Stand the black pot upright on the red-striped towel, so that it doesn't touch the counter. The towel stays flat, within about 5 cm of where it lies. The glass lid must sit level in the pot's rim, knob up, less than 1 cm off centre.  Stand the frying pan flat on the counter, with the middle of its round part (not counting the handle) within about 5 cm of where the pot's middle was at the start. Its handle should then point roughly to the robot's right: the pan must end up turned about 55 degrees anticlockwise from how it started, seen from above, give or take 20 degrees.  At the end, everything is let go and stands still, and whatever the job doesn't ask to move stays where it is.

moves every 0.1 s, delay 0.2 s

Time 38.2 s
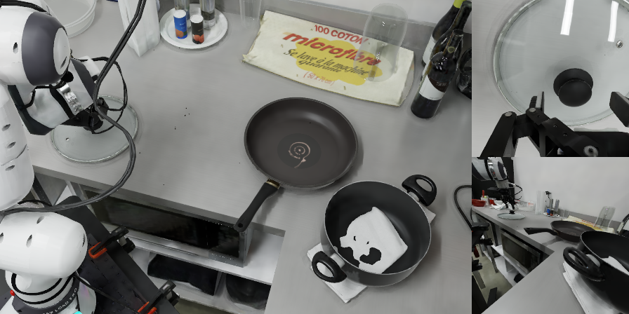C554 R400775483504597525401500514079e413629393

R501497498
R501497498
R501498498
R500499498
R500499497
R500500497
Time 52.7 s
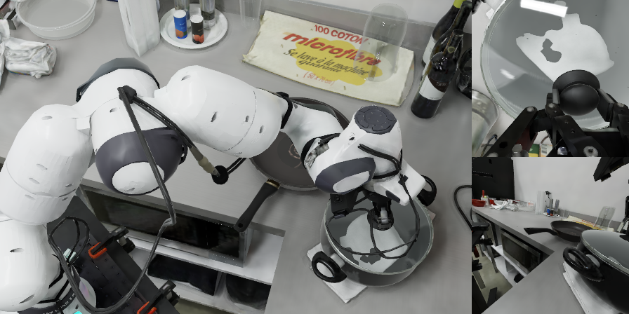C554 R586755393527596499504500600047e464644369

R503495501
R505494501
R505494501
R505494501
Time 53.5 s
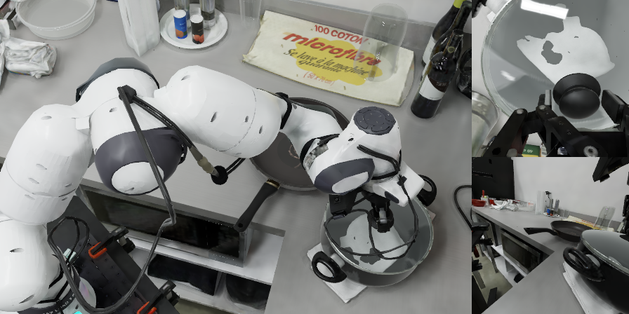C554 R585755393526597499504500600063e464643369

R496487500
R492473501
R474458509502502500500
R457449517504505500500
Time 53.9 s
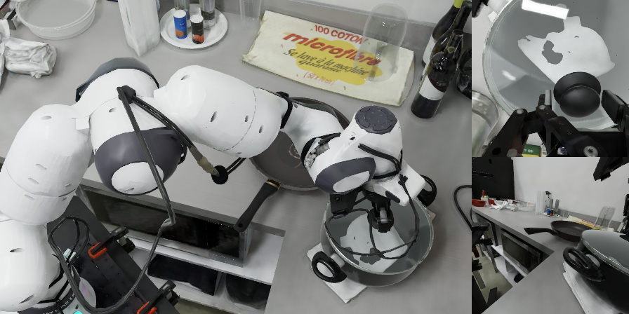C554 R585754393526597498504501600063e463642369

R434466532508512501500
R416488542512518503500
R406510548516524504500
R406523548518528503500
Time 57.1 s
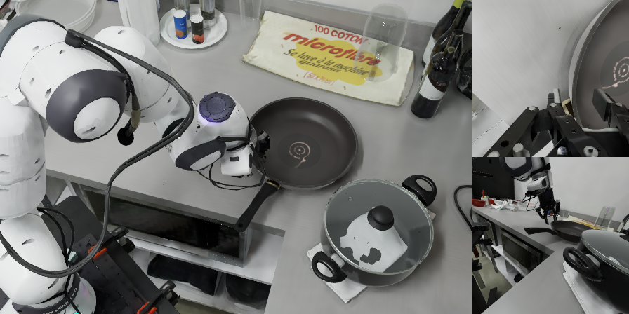C554 R516771439527593524570464562044e441630379

R511537513499500500495
R511536513
R510532513
R507521510
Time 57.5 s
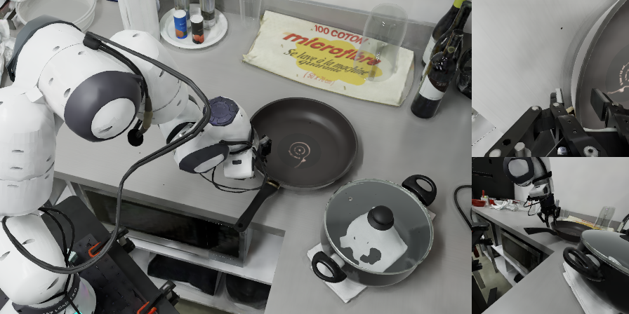C554 R518778441526594524570465562039e446634383

R505511507
R503504505
R502500503
R500499502
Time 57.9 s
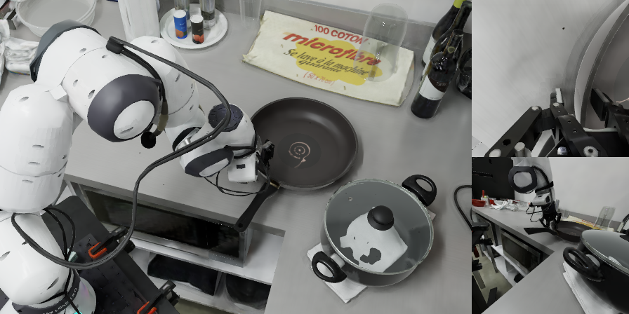C554 R520785443526594523570465562039e450639387

hold
hold
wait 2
R499500501500500500461
R500500501500500500461
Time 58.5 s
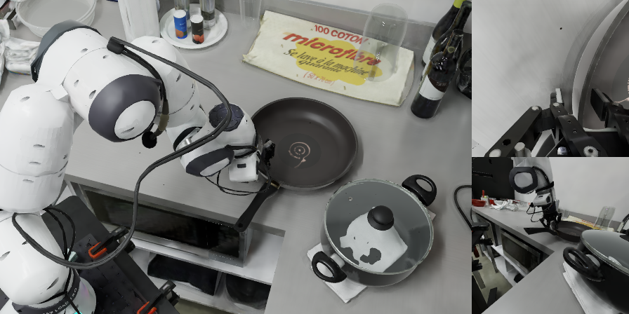C554 R520784443527594524570465562039e450640387

R500500500500500500463
R500500500500500500473
R500500500500500500482
R501500500500500500492
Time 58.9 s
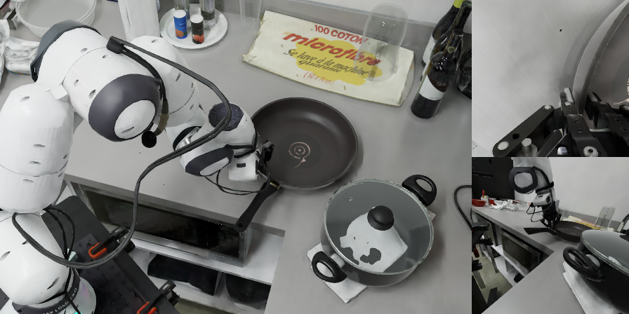C554 R520785444526594524570465562013e450640387

R501500500500500500493
R500500500500500500493
R500500501500500500493
hold
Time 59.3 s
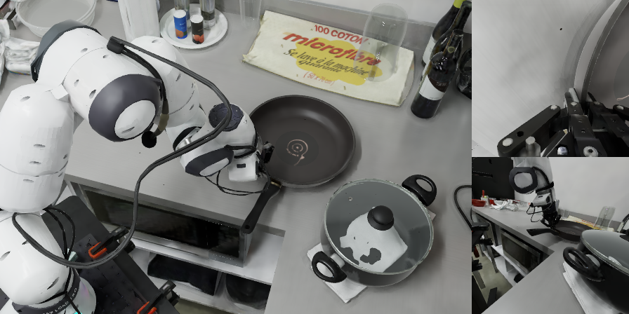C554 R520785443527593523570465562007e450640387

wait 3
R500491501
R500482501
R494468496500498500493
R488453492500496500493
R472449478501488499493
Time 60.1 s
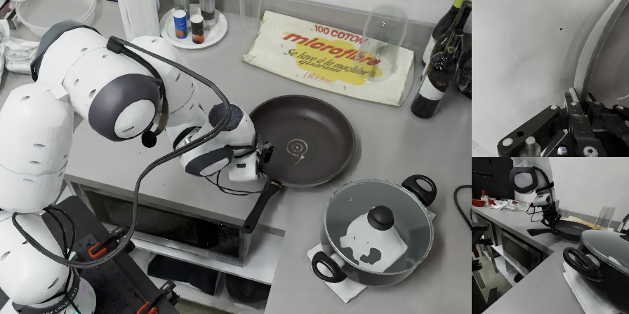C554 R520785443526594523570465562006e450639386

R461449467502482499493
R465455466502483498493
R468463461501482497493
R479470466500485496493
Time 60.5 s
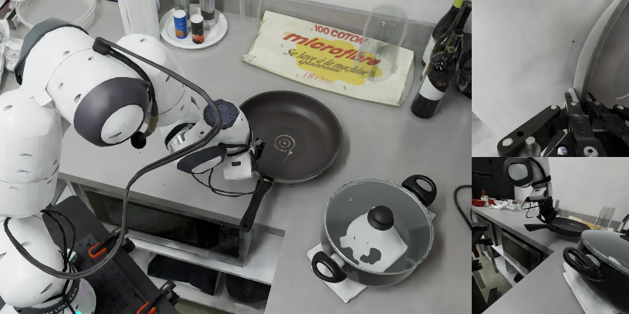C554 R512779441521594526563467570007e447634380

R474474464500481495493
R470477463500477495493
R465479459500472495493
R461481453499469494493e469481445
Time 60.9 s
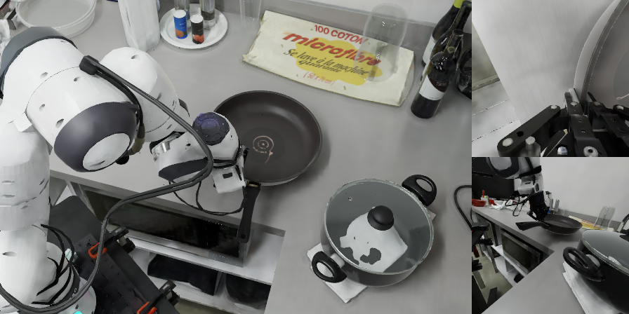C554 R503776434515594530553466578007e446629368

R457484448498466494493e464482444
R451487443498464494493e459483443
R446490440498461495493e454485442
R446500443498463495493e463490449
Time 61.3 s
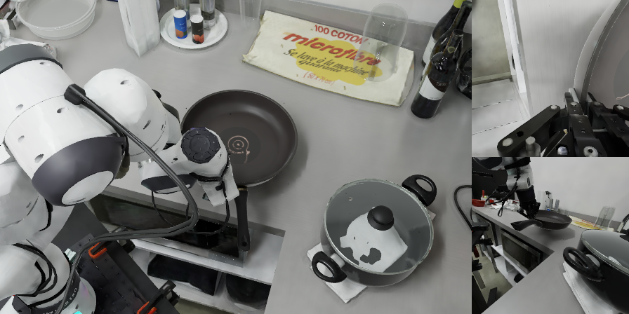C554 R492772426508593536532463587007e443626353

R448508446498466495493e473495456
R459516458499474496493e492501469
R472519474501484498493
R488515494503493498493
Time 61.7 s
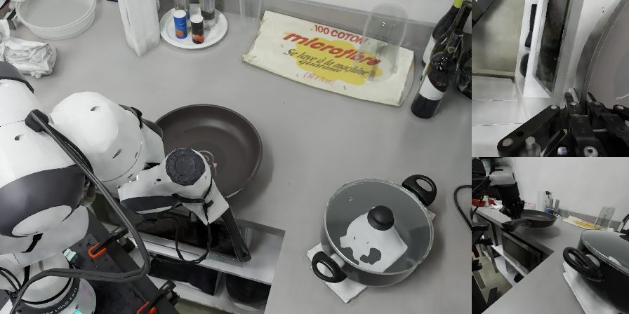C554 R478774411499594534504466594007e436623342

R499510505504497497493
R503507509504499497493
R503506509504499498493
R504504508504500499493
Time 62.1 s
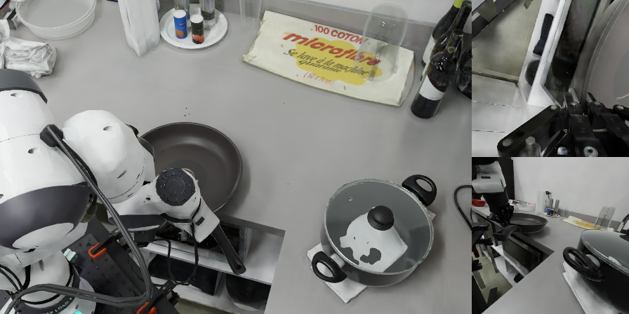C554 R472780405496594533495467594007e439625340

R505503508503500499493
R507502508503500498493
R508501508503500498493
R508501508503500498493
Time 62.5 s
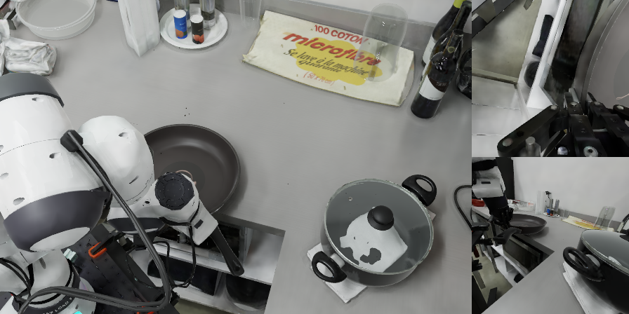C554 R471782405496594533494466594007e443627340

R507501507503500498493
R506501507503500498493
R506501506
R506500506
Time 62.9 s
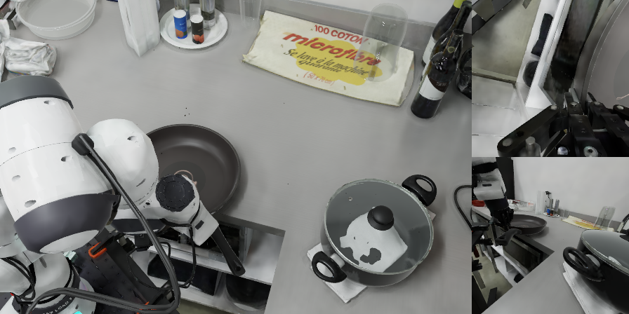C554 R471783405496594534494466594007e445628340

R505499505
R505499505
R505498505
R505498505
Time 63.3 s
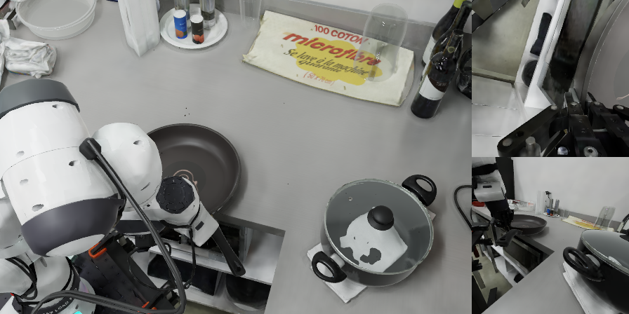C554 R472784406497594535494465593007e447629340

R505498504
R504498503
R503499502
R502499501
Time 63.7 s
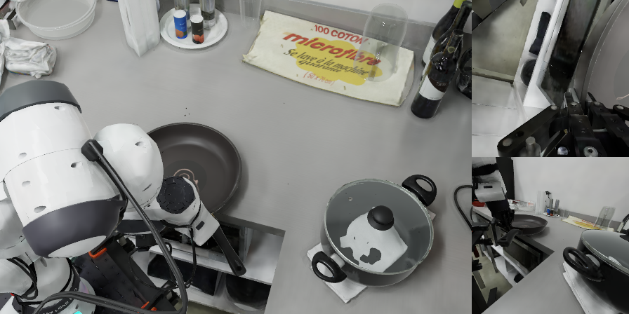C554 R472784406497593536494464593007e447629340

hold
hold
hold
hold
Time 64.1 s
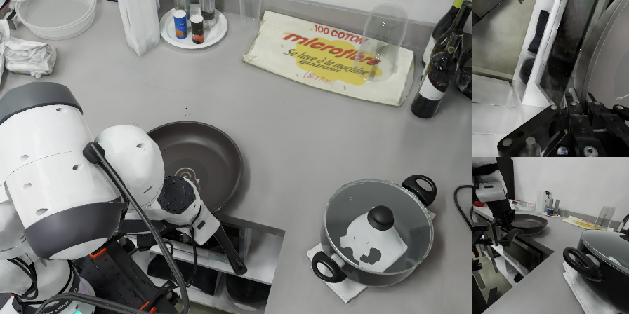C554 R473784407498593536494464593007e448630339

R500500500499500500524
R500500500499500500524
R500500500499500500524
R496501498499500501514
R493502496499500502506
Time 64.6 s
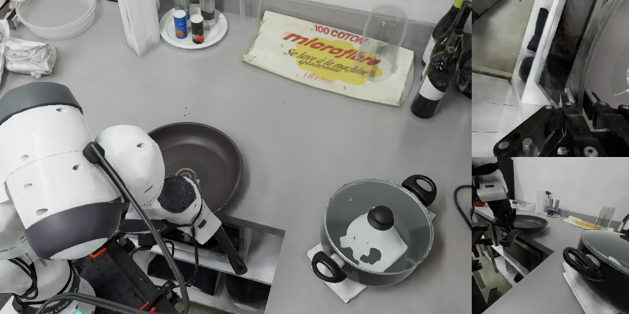C554 R474783408499593537493463593020e448630339

R493503496
R493503495
R493503496
R495502496
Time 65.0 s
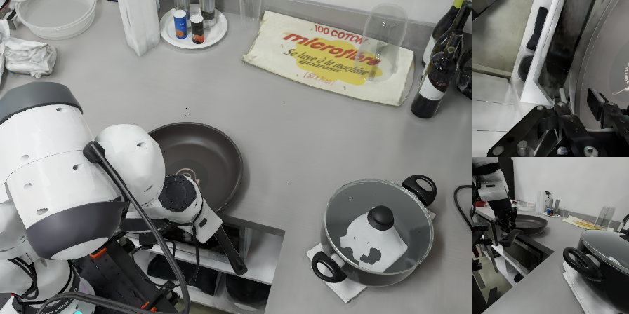C554 R474783408499593537493463593031e448630339

R497501497
R499501497
R501500498
R502490494499501500505
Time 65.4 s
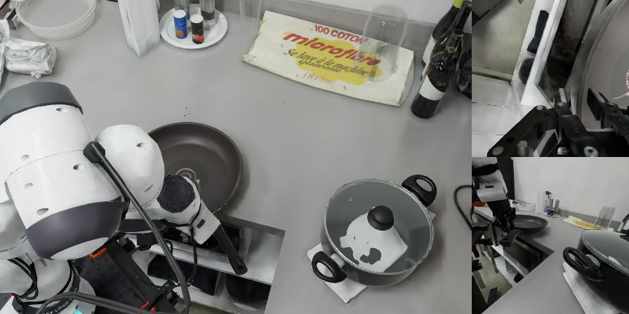C554 R472784407497593536493464593031e448630339

R502480490499501500505
R503464483499501499512
R503454475498500499508
R502450471497500499506e400476480
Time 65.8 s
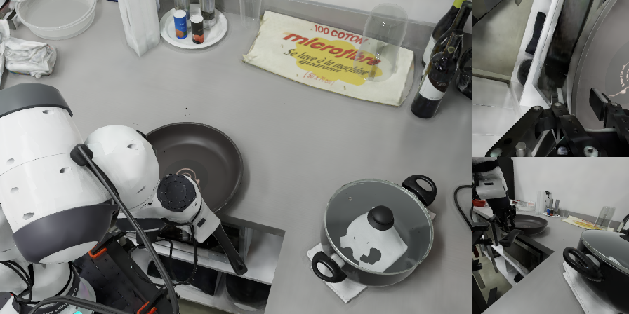C554 R473780408497593538494462592037e443628337

R502445470497500499500e388480487
R505444472497499500500e396491470
R506452476e414496474
R507460481e432500476
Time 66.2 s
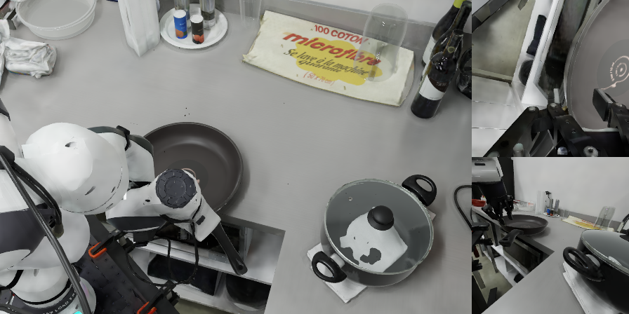C554 R472771403495593537494463593044e427623332

R509469487e450503478
R508478495502501496500
R505486501502500497500
R504490504502500497500
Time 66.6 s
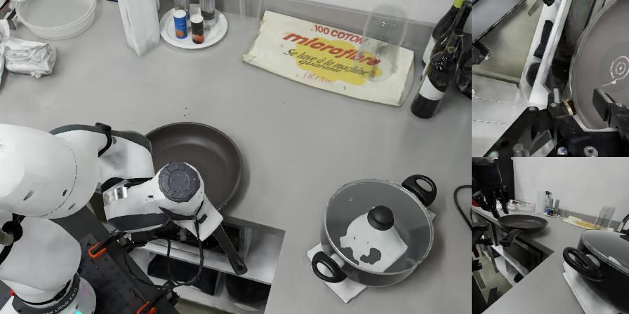C554 R473763397493594534495466594044e411621328

R505492504501500497500
R506492504501500497500
R506492503501500497500
R506494501
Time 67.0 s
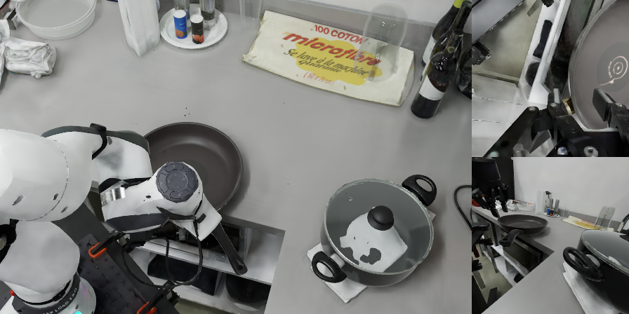C554 R472762398493594534494466594044e409622327

R506496499
R505498497
R504500496
R503501495
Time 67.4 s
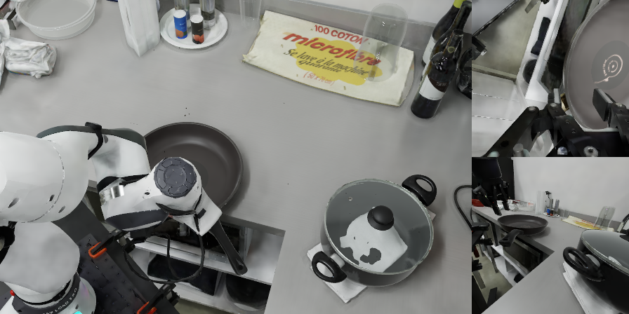C554 R473760399495594535492465593044e408622325

R503502495
R503502495
R503502496
R502502496
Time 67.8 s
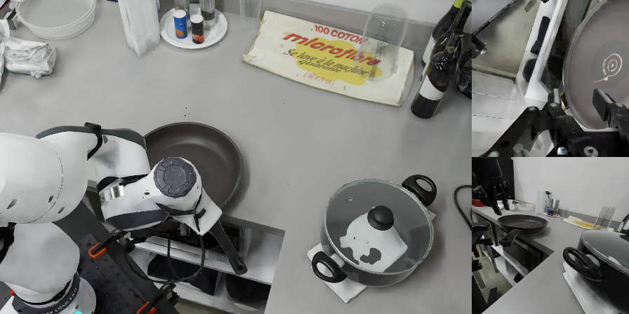C554 R473760399495594535492465593044e407622325

R502502497
R502502497
R501502497
R501501498
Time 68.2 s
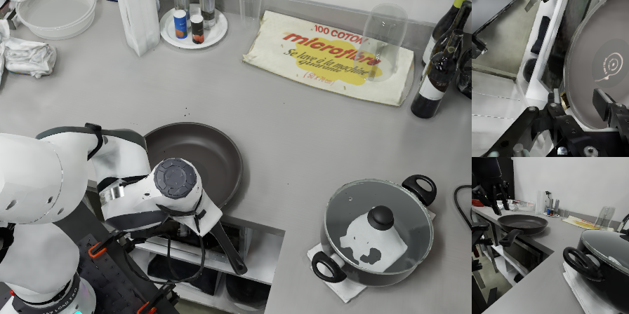C554 R473760399495594535493465593044e407622325

hold
hold
hold
hold
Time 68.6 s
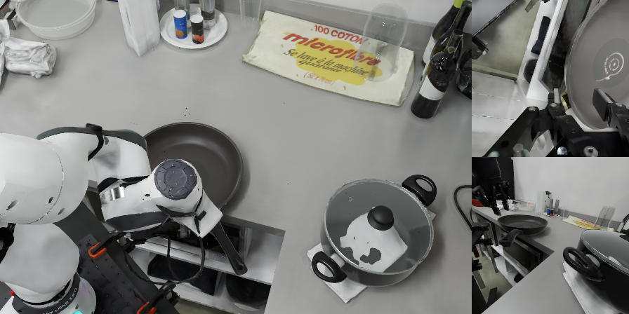C554 R473760398495594535493465593044e407622325

hold
hold
hold
hold
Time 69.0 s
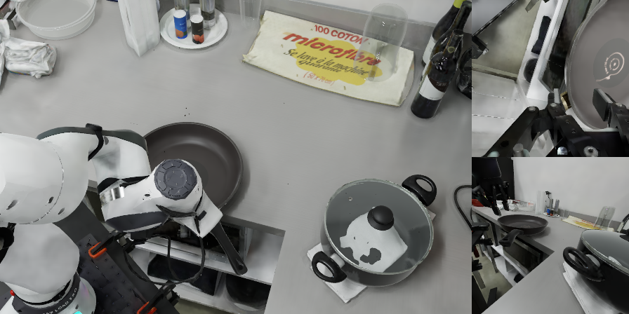C554 R473760398495594535493465593044e407622325

hold
hold
hold
hold
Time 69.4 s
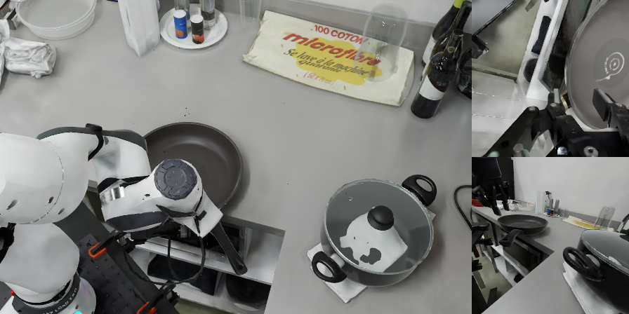C554 R474760398495594535493465593044e407622325

done
